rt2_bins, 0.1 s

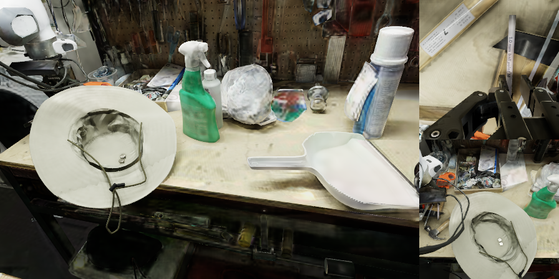R 599 98 57, 0 1 -100, -16 99 1, 22. Camera -21 -613 430, 77 28 -57, 28 -95 -9

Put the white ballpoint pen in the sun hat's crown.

0 128 128 126 128 128 128 192
